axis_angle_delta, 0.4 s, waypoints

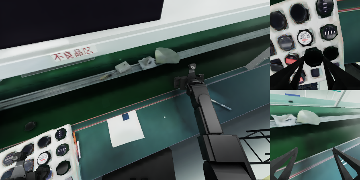R 606 -269 129, 84 -8 -54, 1 -99 16, 99. L 146 414 97, 26 4 -97, 22 -98 2, 53. Base. Camera 219 25 647, 50 1 -86, 0 -100 -1

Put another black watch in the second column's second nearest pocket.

left position: -2.3 -0.1 -2.0; rotation: 0.07 0.98 0.19 1.3; gripper: 4.2
base: 0.0 0.0 0.0
